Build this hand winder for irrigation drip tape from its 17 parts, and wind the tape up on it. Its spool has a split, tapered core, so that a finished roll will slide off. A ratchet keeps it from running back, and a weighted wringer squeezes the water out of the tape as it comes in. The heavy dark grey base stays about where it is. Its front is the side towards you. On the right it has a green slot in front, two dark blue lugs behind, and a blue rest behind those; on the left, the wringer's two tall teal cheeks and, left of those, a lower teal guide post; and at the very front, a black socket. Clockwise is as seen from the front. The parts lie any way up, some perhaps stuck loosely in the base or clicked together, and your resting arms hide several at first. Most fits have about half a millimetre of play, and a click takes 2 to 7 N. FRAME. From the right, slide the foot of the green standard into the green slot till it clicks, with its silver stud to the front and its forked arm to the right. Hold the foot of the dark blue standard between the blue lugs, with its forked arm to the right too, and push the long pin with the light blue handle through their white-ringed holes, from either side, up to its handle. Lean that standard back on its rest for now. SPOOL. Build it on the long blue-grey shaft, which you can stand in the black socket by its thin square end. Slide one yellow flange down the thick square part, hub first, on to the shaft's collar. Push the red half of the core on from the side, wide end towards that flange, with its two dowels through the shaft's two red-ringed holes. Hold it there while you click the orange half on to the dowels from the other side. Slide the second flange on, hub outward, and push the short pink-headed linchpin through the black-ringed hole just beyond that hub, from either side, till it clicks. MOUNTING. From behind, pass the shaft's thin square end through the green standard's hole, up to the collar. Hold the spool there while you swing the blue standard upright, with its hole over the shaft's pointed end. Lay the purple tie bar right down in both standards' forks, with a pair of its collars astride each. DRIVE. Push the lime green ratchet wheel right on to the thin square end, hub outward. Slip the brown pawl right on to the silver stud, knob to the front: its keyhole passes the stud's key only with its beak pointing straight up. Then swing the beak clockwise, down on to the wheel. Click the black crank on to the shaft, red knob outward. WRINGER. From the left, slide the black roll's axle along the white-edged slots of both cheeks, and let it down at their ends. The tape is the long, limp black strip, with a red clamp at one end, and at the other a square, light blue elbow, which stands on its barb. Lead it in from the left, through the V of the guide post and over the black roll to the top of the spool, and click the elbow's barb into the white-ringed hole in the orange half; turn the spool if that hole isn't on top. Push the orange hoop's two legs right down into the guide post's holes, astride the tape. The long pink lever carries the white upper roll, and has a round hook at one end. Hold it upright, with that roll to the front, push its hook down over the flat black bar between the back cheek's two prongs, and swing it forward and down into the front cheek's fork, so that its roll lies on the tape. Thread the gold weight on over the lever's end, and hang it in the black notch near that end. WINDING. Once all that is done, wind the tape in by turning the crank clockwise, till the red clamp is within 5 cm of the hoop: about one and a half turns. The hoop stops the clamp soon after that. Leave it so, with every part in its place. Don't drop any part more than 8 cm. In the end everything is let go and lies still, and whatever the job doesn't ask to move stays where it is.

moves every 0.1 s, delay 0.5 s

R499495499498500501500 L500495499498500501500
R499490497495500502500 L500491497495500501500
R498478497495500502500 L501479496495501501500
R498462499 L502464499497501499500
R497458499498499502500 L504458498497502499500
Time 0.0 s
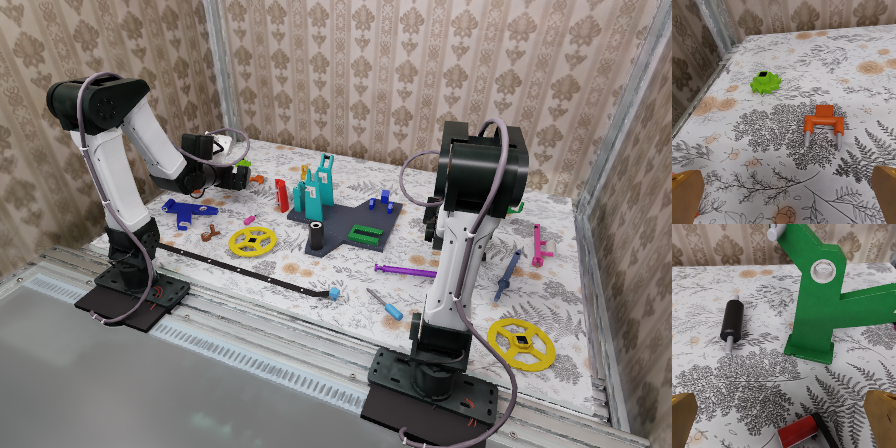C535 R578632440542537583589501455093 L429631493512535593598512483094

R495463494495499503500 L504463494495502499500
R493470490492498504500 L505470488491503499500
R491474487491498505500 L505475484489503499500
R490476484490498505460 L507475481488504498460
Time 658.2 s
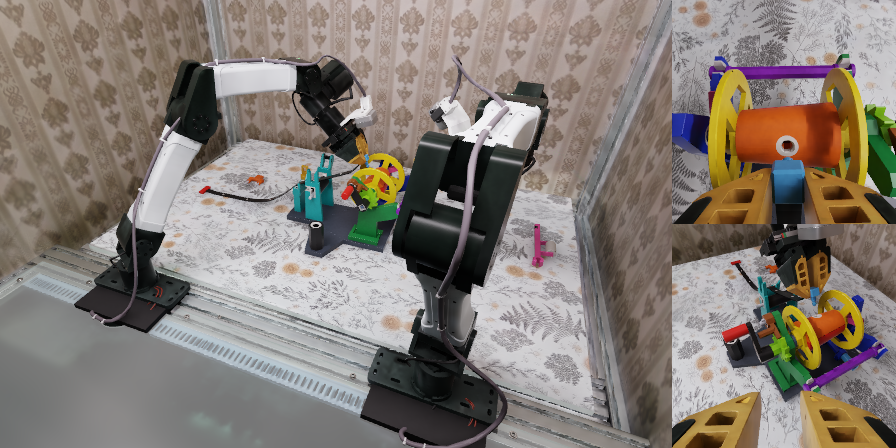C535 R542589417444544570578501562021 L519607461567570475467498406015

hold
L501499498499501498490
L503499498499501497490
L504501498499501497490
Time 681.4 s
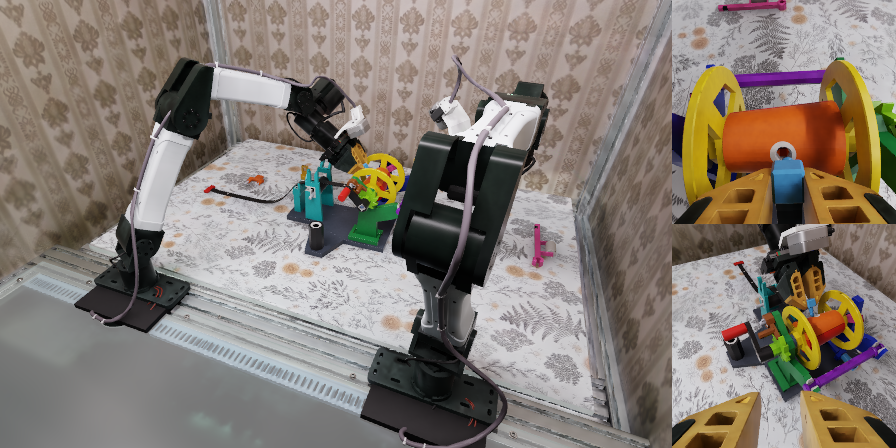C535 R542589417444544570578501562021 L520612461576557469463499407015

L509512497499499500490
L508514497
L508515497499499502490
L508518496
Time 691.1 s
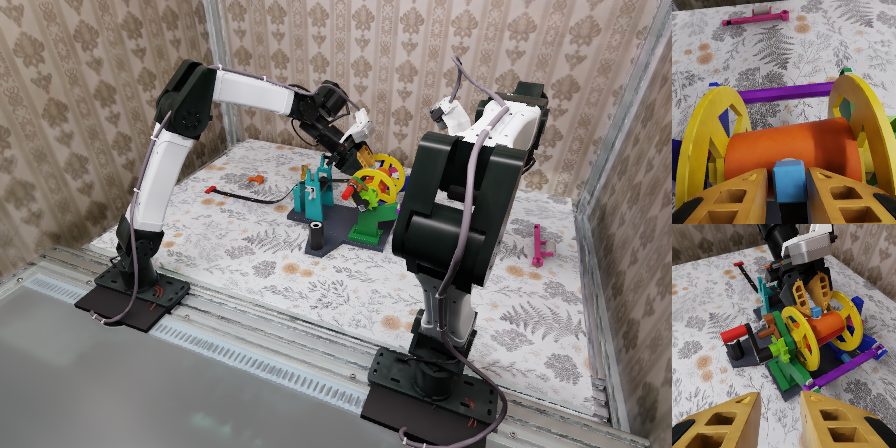C535 R542589417444544570578501562021 L524613459579554470462505408022

L493493501
L487482502
L484475504
L481469506
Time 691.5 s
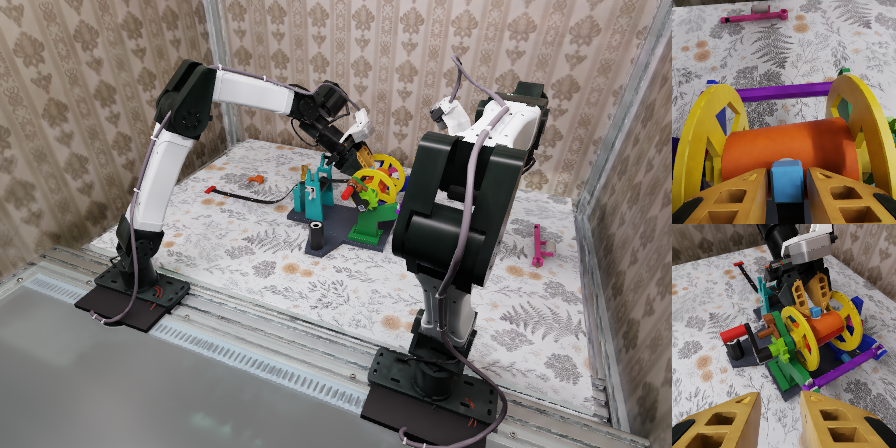C535 R542589417444544570578501562021 L523613459578554470463502407022

L479464507
L477459508502501497500
L478458511503501496500
L480458512504500495500
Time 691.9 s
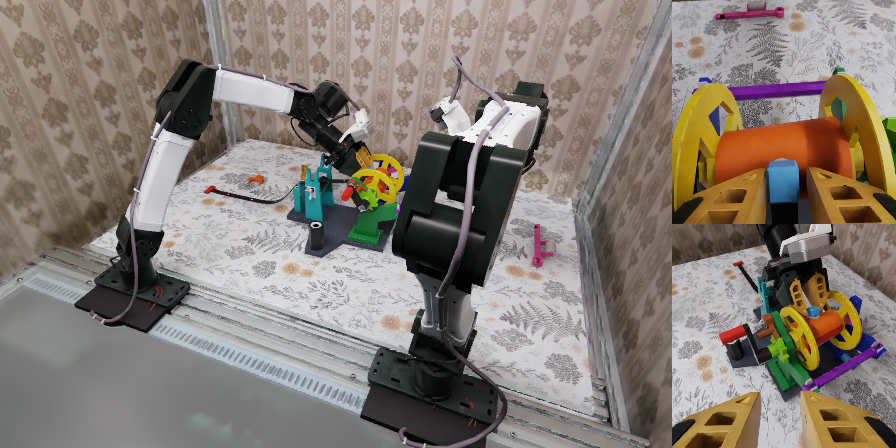C535 R542589417444544570578501562021 L522613458577555468463499407022

L484463513506500494500
L488468517508498493500
L491470518509498493500
L493471517509498492500
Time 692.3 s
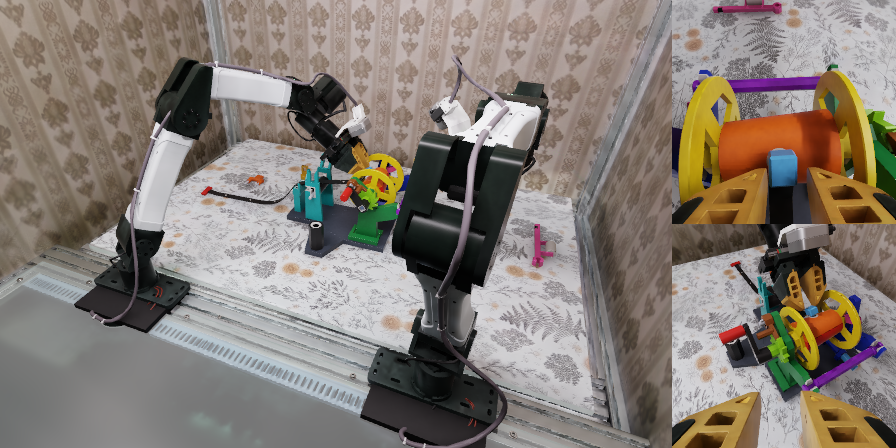C535 R542589417444544570578501562021 L519611458575557466463495407022

L494470518510498492500
L495471518510498491500
L495473516509498492500
L498481511507499494500
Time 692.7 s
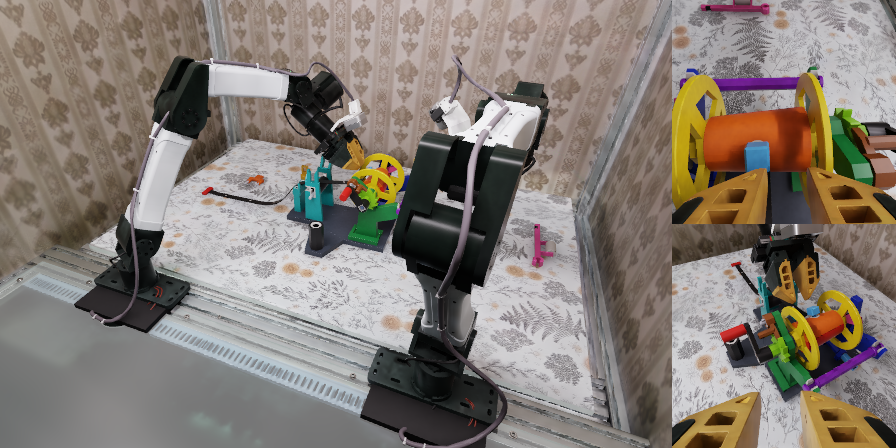C535 R542589417444544570578501562021 L517608457573557463461490408022

L502491507505500496500
L505500504503500498500
L504505502
L503505502
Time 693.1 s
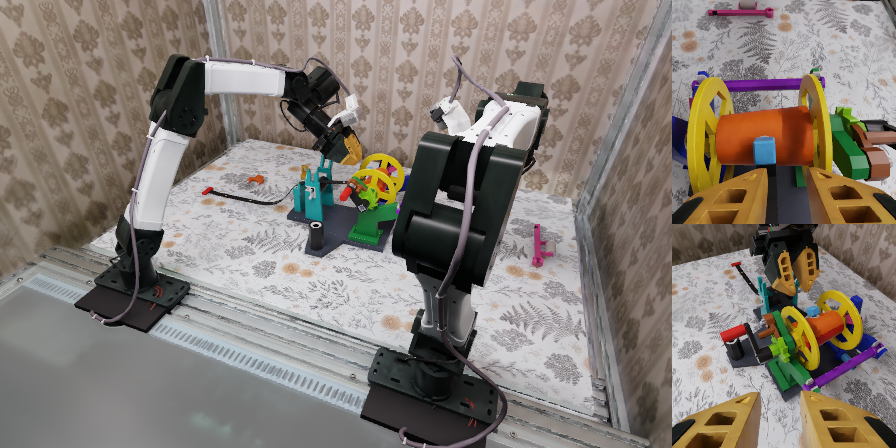C535 R542589417444544570578501562021 L515604459575557465462493408022

L502506501
L501507500
L500507499
L500507500
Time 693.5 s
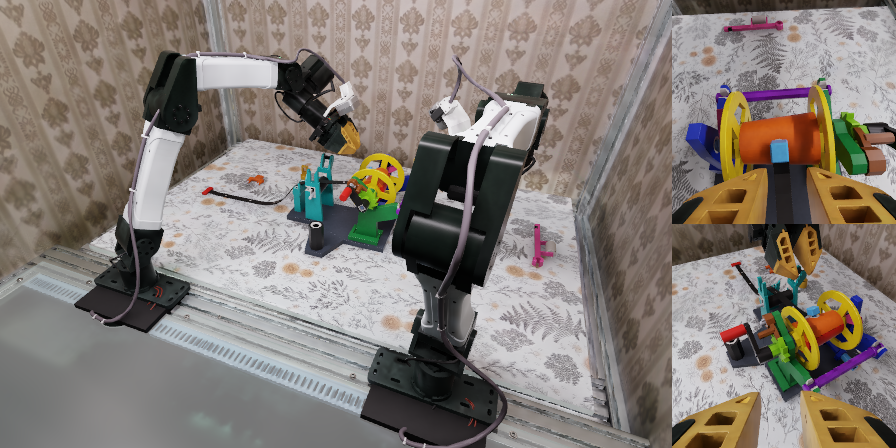C535 R542589417444544570578501562021 L514599461578555468462500408022

L499507500498500502500
L499507500498500502500
L499507500
L500507499
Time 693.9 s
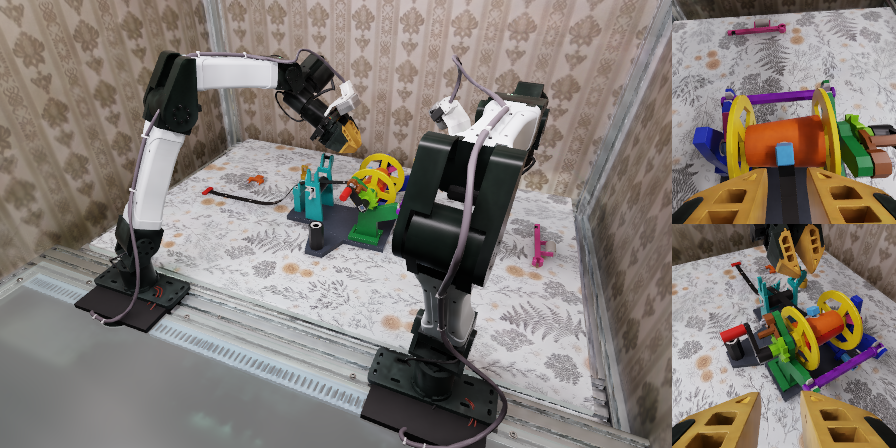C535 R542589417444544570578501562021 L515599461578554469462502408022

L500507499
L499507499
L499507500
L499506500
L499505499
L499503499
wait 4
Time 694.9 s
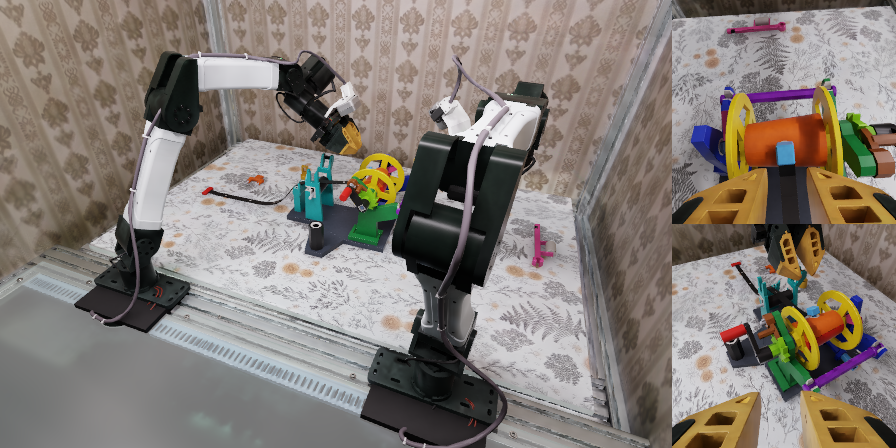C535 R542589417444544570578501562021 L515600462578554469462501408022

hold
L501505500501498505495
L502512501502497510495
L503515502503496512492
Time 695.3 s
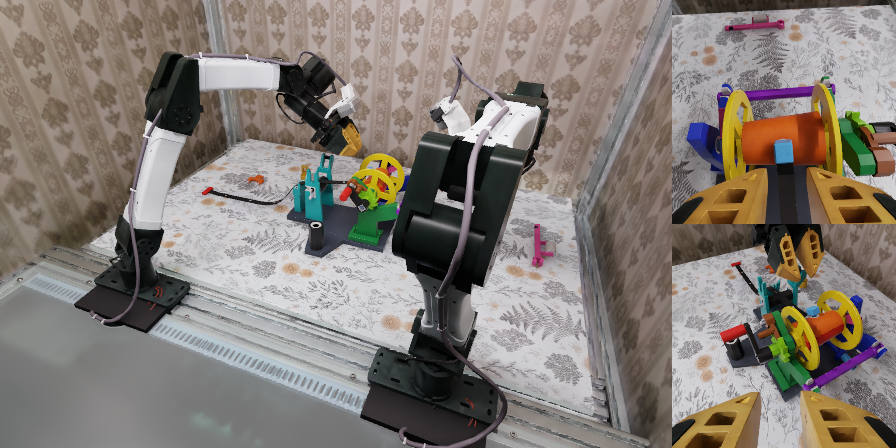C535 R542589417444544570578501562021 L515601461577555468462500408022

L506515502504496512492
L506512499505496512494
L507510500505496511495
L508507502505496508495
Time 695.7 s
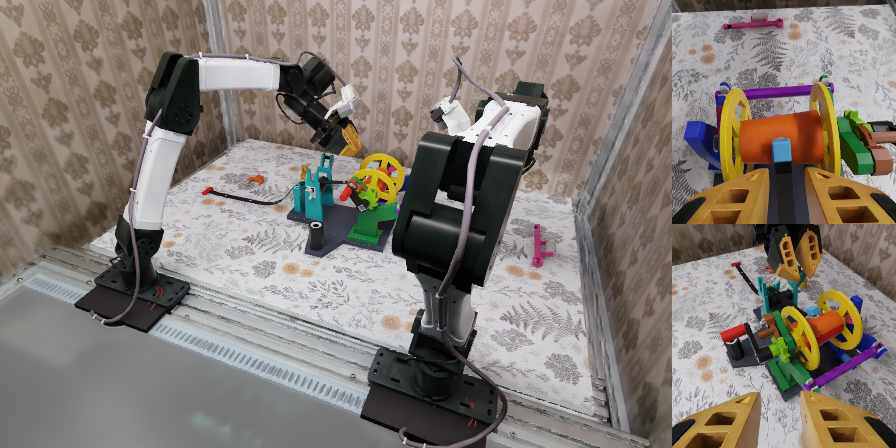C535 R542589417444544570578501562021 L515601461577556468462499407019

L508506504504496506495
L508506505504496504500
L507503504504497503500
L507502501503497502500
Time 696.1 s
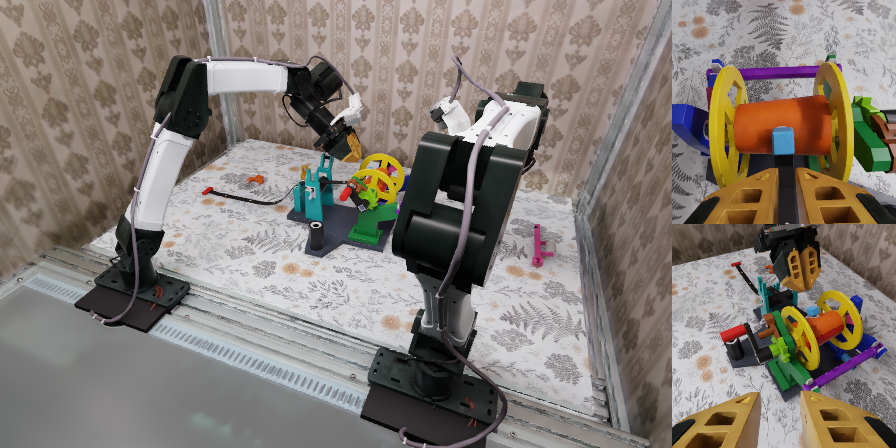C535 R542589417444544570578501562021 L516606461571564471464497407008

L507501500502498501506
L507502498
L507502500
L506502501
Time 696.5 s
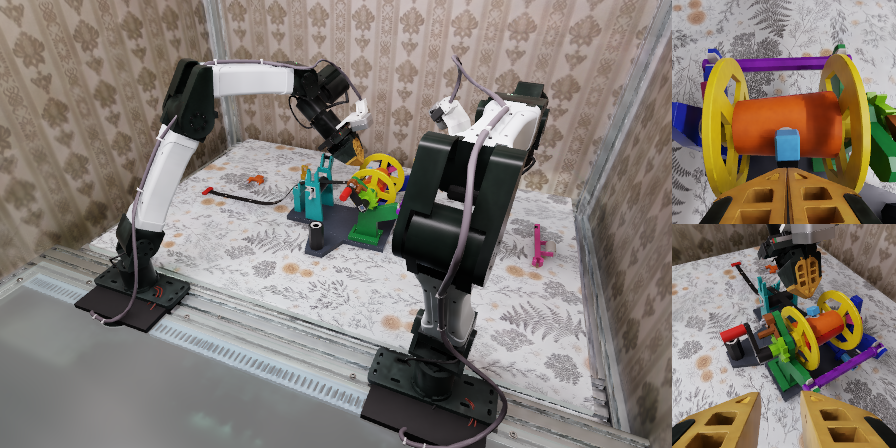C535 R542589417444544570578501562021 L517609461567569473465497406000

L506502502
L505502502
L505502502
L505502502
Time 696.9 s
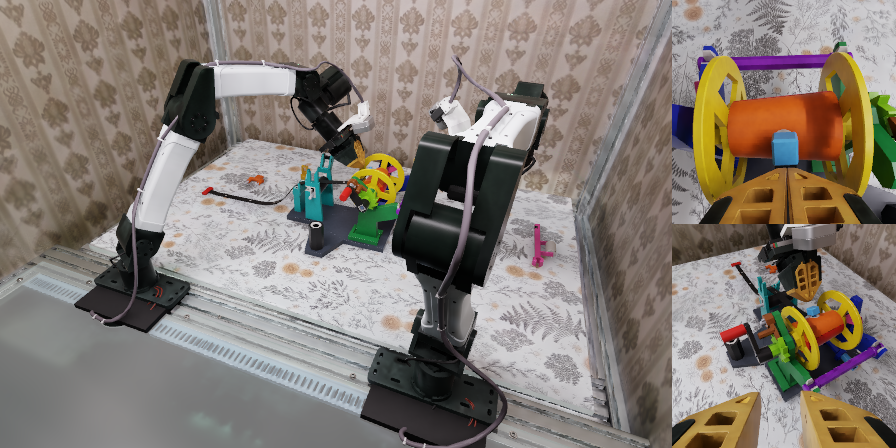C535 R542589417444544570578501562021 L518610461566570473465497406000

L505502502
L504501502
L502501502
L500501502
hold
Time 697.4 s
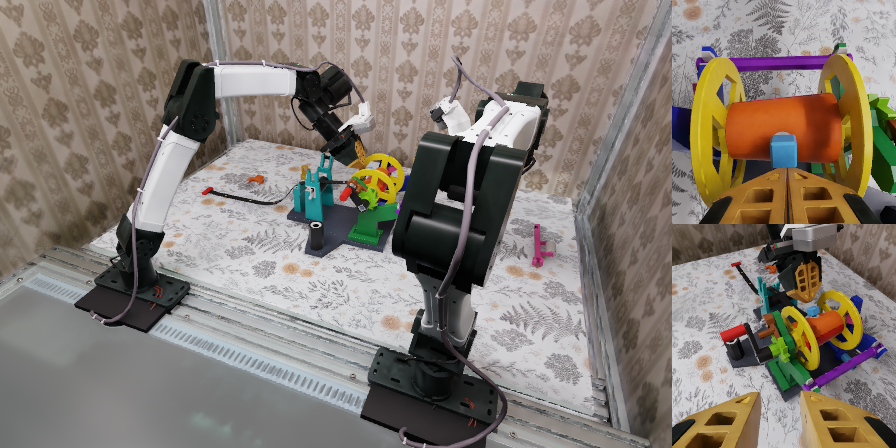C535 R542589417444544570578501562021 L518610460566570474466497406000

hold
hold
hold
L501501500
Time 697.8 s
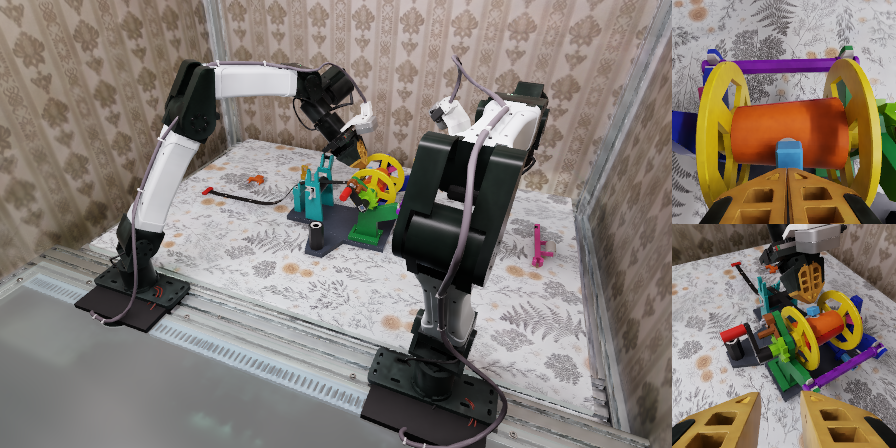C535 R542589417444544570578501562021 L519610461567570476467499406000

L503503499
L504505498
L506506497
L506506496
L505507495499501500500
L506507495
L505506495
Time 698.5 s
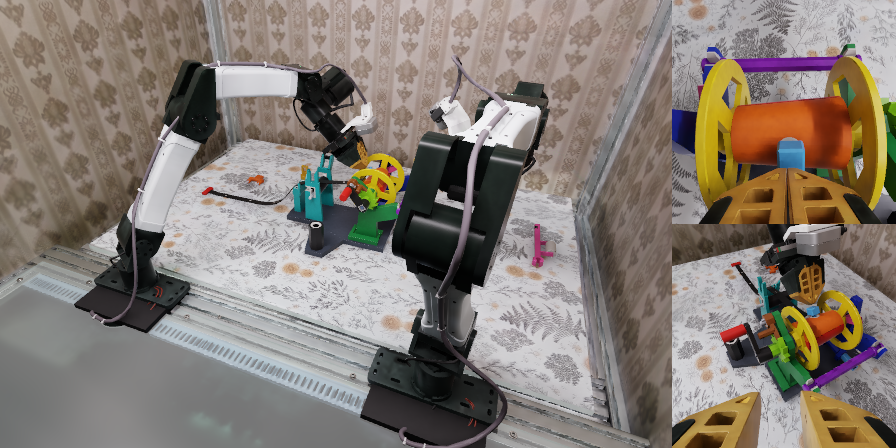C535 R542589417444544570578501562021 L520611461567570476467498406000

L506507494
L507508494
L507508494
L508509493
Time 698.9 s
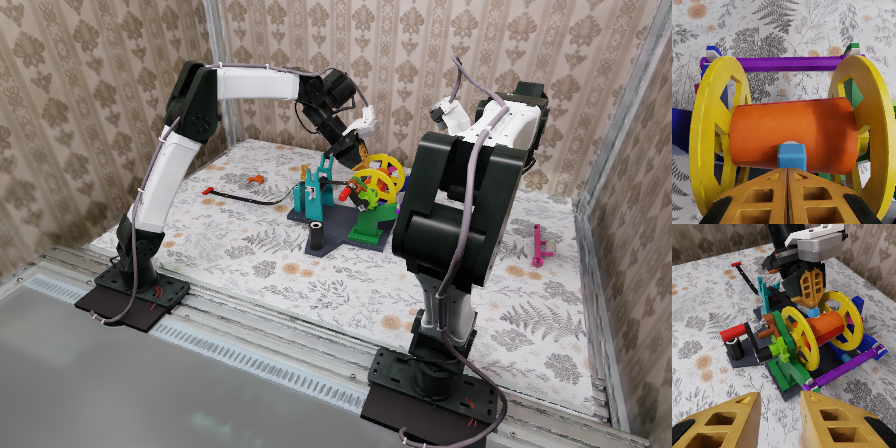C535 R542589417444544570578501562021 L521612461567570476468498405000

L508510493
L509510493
L509511493
L509511493
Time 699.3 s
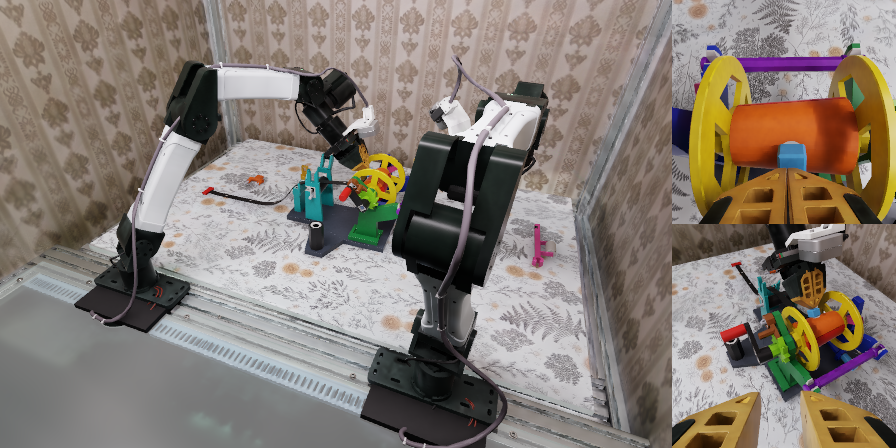C535 R542589417444544570578501562021 L521612461567570476468498405000

L510511492
L510512492
L510512492
L511513492
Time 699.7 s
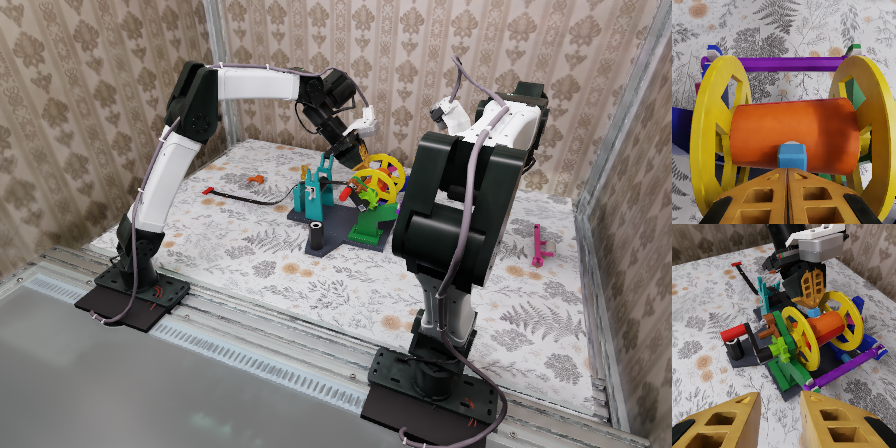C535 R542589417444544570578501562021 L521612461567570476468498405000

L511513492
L511513492
L512514491
L512514492
L512514491
L512514491
L512514491
L512514491
L500500500500500500500
hold
L500500499
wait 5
L491490498499501501500
L482480498498501501500
L479472499498502502500
L478464499498502501500
L480453504501502498500
L482450507502501496500
L485461504501501497500
L488472499500502498500
L490482495
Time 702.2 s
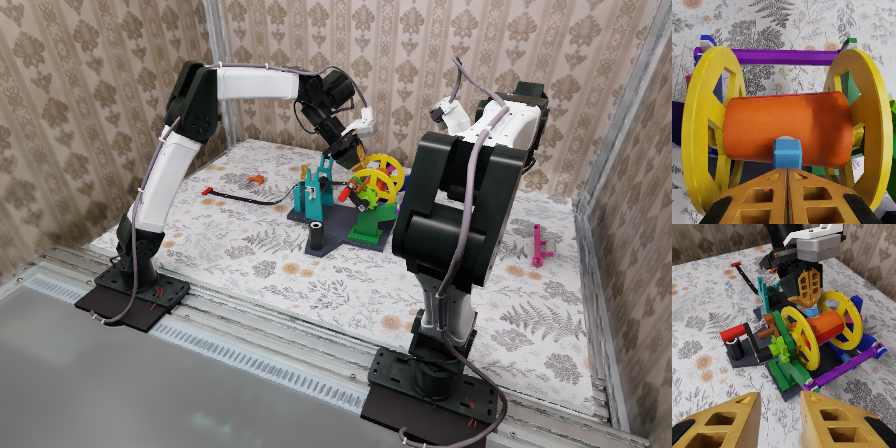C535 R542589417444544570578501562021 L519611460565572475469495405000

L491485495499503499500
L493484496500502498500
L494484497500502497500
L495485498500502497500
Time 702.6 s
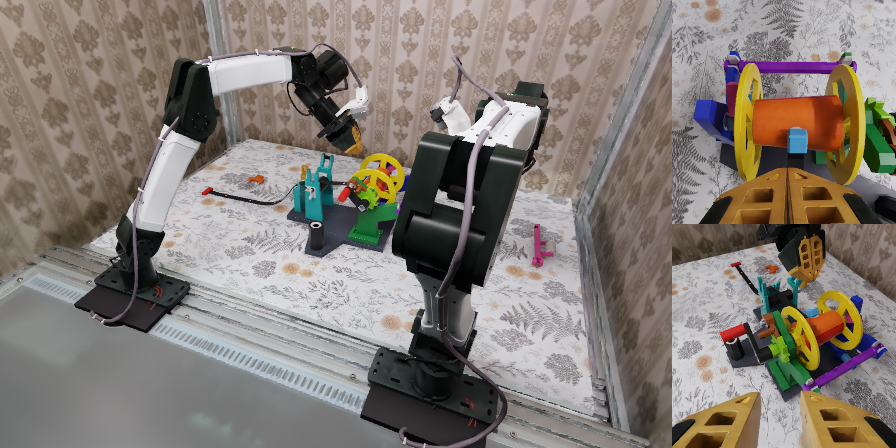C535 R542589417444544570578501562021 L516602464567571478470498404000

L496485498500502497500
L498487498501501497500
L499492497
L499495498
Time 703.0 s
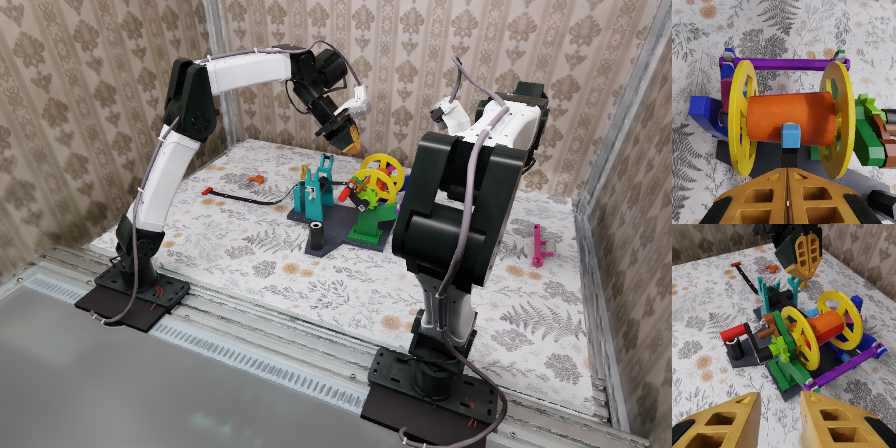C535 R542589417444544570578501562021 L515601463565572476470496405000

L499495498
L499496498
L499497498
hold
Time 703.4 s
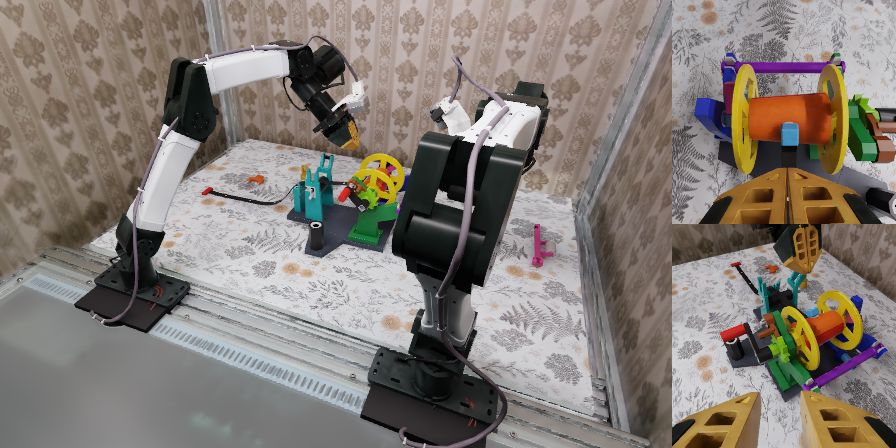C535 R542589417444544570578501562021 L514599463566571476469497405000

L500503500
L501504500
L501504501
L502503501
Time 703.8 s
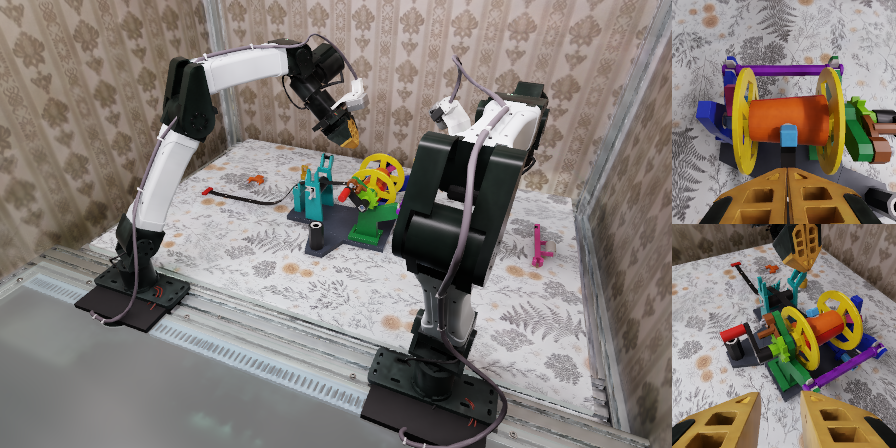C535 R542589417444544570578501562021 L514598463567570476468497405000

L502502501
L502502501
L502502501
L501502501
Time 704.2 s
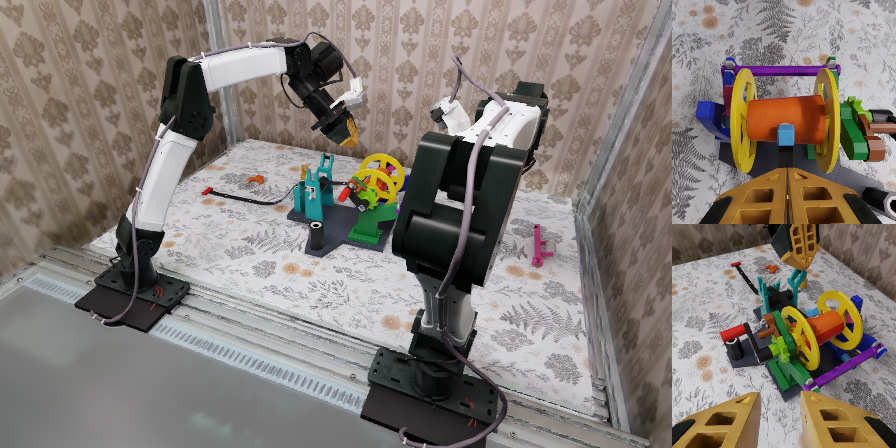C535 R542589417444544570578501562021 L513597462567570476468497405000

L501502502
L501502501
L492492508501497500500
L482482515502495499500
L471486523502489501500
L461490529501483503500
L468492519501486503500
L472499521501484505500
L473508524500481506500
L477510521500483506500
L472511526500480507540
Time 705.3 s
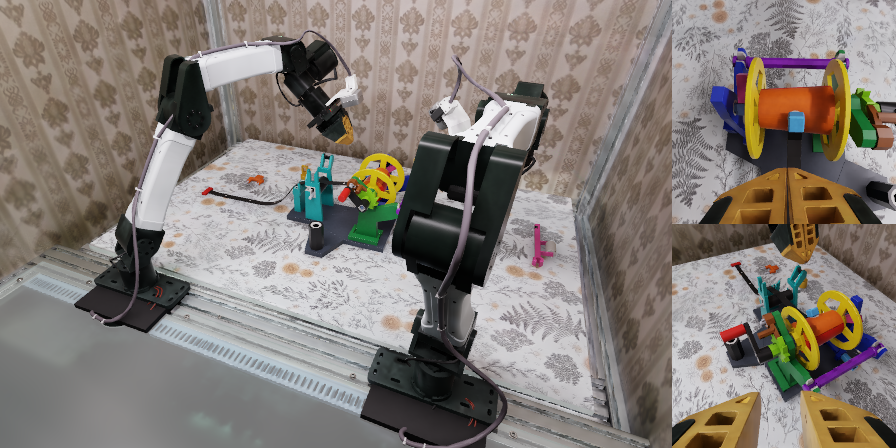C535 R542589417444544570578501562021 L509597466568571479473497404000

L471508530501479506540
L476505524502482505540
L473506527502481506533
L470508528502479507525
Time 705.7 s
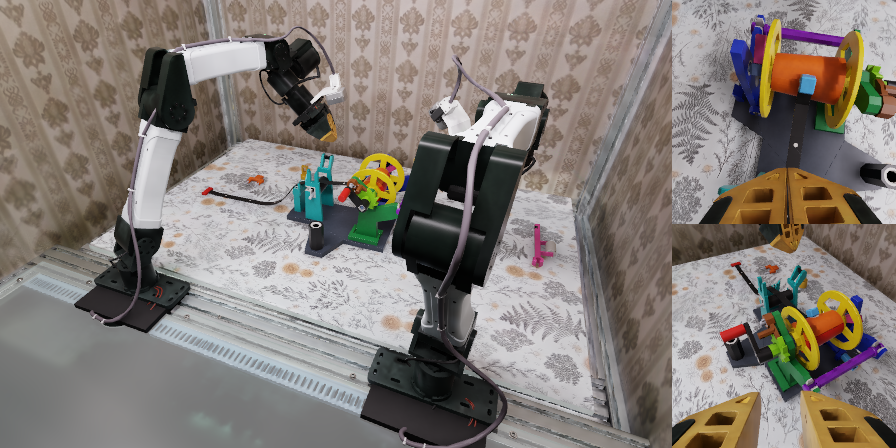C535 R542589417444544570578501562021 L500598470566573485486493401000

L475506523502482506509
L471509526501480507500
L470511528501479507500
L474509524501482506500
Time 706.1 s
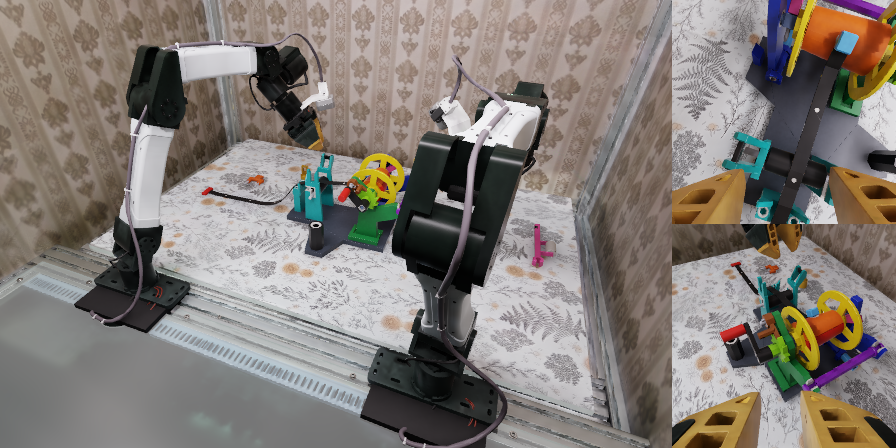C535 R542589417444544570578501562021 L493603475563577493503489401054

L470511526501480507500
L469513527501479508500
L473511523501482507500
L469511526501480508500
